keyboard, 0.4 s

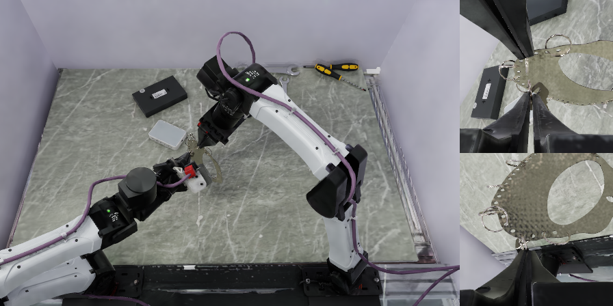R -44 721 461, -30 94 18, 74 35 -58, 2. L -84 740 428, 59 17 79, 54 64 -54, 3. Camera 952, 2 86 51, 100 -3 0

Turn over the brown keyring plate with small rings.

R> x2 L> d1 s1 x3
